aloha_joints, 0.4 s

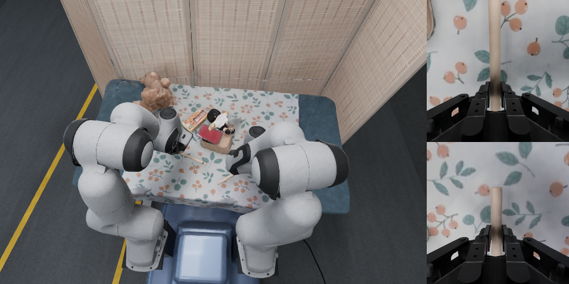R joints 10 0 -2 -166 0 165 18, 341 -201 64, -1 0 -100, -82 -57 0, 15. L joints -8 8 -5 -152 1 160 55, 411 156 66, 0 0 -100, -92 40 0, 14. Camera -153 -41 1196, 48 1 -88, 4 -100 1
[-0.135, 0.144, -0.085, -2.655, 0.022, 2.797, 0.954, 0.17, 0.169, -0.007, -0.029, -2.891, 0.005, 2.878, 0.312, 0.18]

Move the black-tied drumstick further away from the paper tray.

[-0.138, 0.139, -0.074, -2.668, 0.016, 2.806, 0.904, 0.00, 0.174, -0.038, -0.024, -2.879, -0.014, 2.827, 0.389, 0.00]
